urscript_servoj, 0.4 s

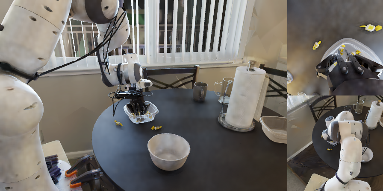R joints 16 36 12 -113 -31 145 27, 539 265 20, 8 -16 -98, -43 89 -17, 24. Camera 46 -503 541, 51 76 -39, 83 -56 0
servoj([0.2802, 0.6269, 0.2153, -1.9775, -0.5363, 2.5289, 0.4743])
rq_move(185)

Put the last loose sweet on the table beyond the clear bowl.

servoj([0.2778, 0.6193, 0.2155, -1.9923, -0.5365, 2.5340, 0.4733])
rq_move(186)
